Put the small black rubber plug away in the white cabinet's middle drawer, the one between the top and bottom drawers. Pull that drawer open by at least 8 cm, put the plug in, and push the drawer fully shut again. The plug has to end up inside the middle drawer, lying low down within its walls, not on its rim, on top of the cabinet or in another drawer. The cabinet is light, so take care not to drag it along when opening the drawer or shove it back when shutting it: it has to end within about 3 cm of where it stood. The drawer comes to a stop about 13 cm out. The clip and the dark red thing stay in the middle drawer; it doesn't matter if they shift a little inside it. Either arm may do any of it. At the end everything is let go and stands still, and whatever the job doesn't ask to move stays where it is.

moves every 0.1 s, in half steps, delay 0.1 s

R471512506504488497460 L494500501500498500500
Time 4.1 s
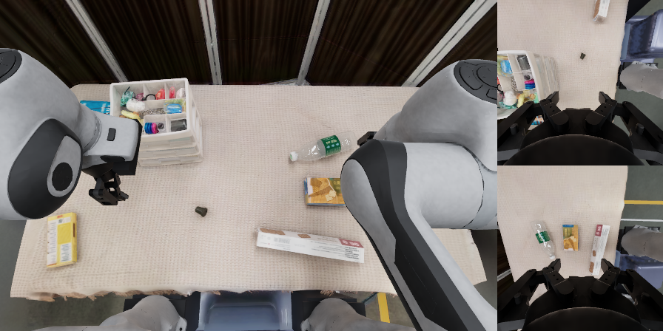C570 R559643289499600499499499400085e559557172 L435641291500600499501499400085e434556173

R439524513505476495460 L488500500500496500500
R398542521509466491460 L472500500500490500500
R385548526511460490469 L462500499500486500500
R377550530513456490479 L447500497500484500500
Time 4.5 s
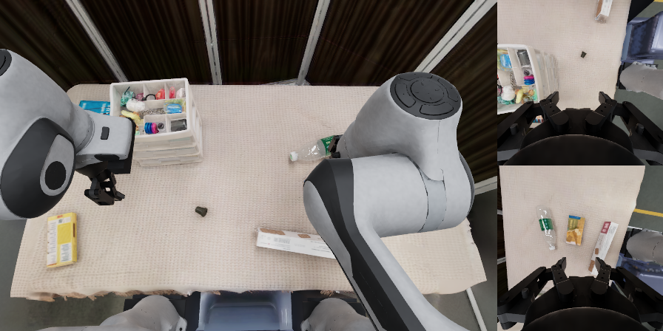C570 R545648292503600504519503402057e560555175 L432641291501600499506499400085e435556173

R381550527513456490489 L441500494500482500500
R383548529513456490500 L432500491500478502500
R381548529512456488500 L430500488500476502500
R379548529512456488500 L427500482500474500500
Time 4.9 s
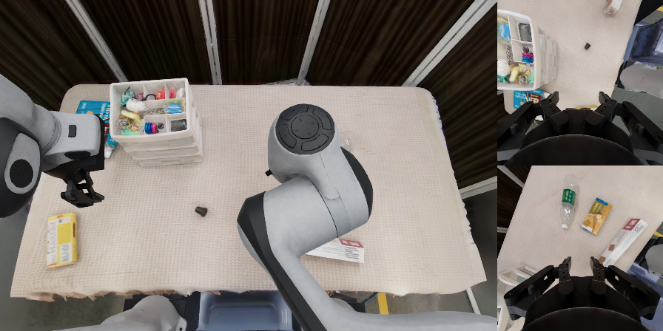C570 R519658297508599515551509415041e558551187 L419641290500600499521499402085e437557174

R379548531513456490500 L424500478500474500500
R379548531513456490500 L423500473500474500500
R381546531513456490500 L427500472500474500500
R379546531512456488500 L431500467500474500500
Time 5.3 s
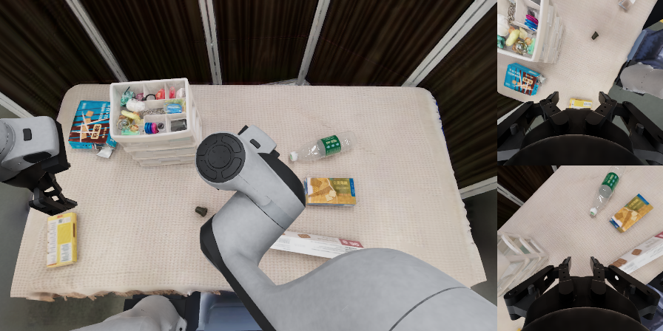C570 R494668303508596527577511438041e550549206 L404641286501600499540499408085e440557173

R379548531512458488500 L432500465498474502500
R379548533513458490500 L441500466498478502500
R378548534513456490500 L447500467500480500500
R379548531513456490500 L458500472500482500500
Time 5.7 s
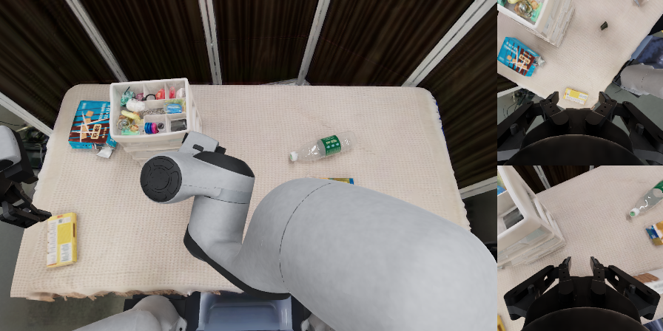C570 R468677308505593537594508468041e542553228 L390641279501600499555499417085e443557173

R377548532515458490500 L464498475500486500500
R389542530513462490500 L477498483500490500500
R403536528511466490500 L484500488500494500500
R430524520507474493500 L493500493
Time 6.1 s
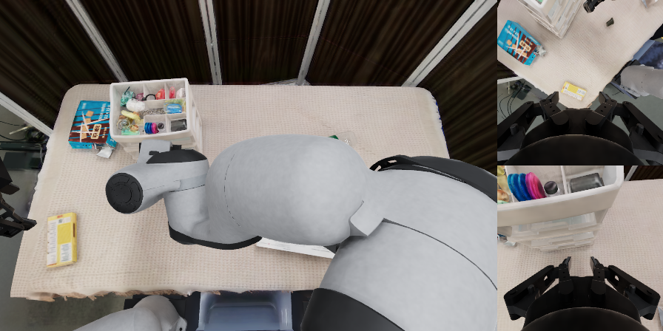C570 R445687313499589545600502498041e533563247 L384641275501600500563499422085e444557173

R448518516508482497500
R479510509504492497500
R493504505
hold
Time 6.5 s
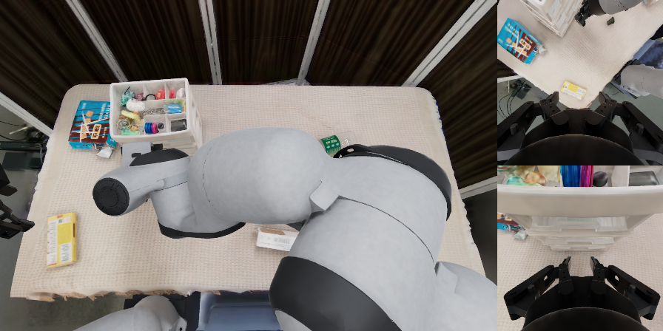C570 R436690315496588548600500509041e527569252 L383641274501600499563499423085e444557173

hold
hold
hold
R498510514
R494518529
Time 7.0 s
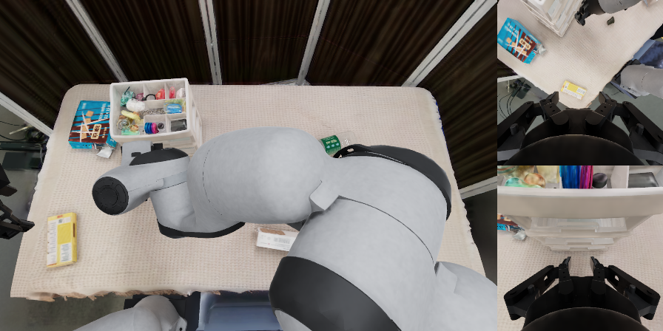C570 R436690315496588548600499509041e527569252 L383641274501600499563499423085e444558173

R490524544
R489524548
R491512538
R492506529
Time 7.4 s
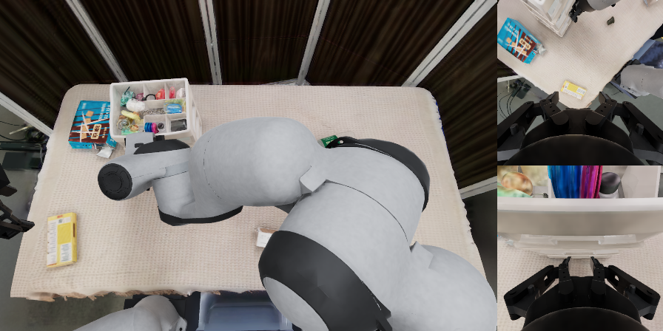C570 R435694324497588548600499509041e526574257 L383641274501600499563499423085e444558173

R494502513
R497502507
R501502504500500500523
R501502504500500500523
